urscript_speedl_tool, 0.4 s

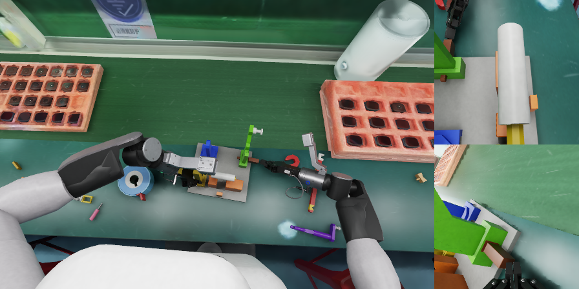R 168 815 215, -81 44 39, 57 75 33, 0. L -62 770 148, 47 88 -8, -17 0 -99, 20. Camera 841, 0 94 33, 100 0 0

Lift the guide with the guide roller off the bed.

speedl(in_tool([0.000, 0.000, 0.000, 0.00, 0.00, 0.00]), a=5) # right
rq_move(255) # right
speedl(in_tool([-0.033, -0.001, -0.016, 0.00, 0.03, -0.01]), a=5) # left
rq_move(238) # left
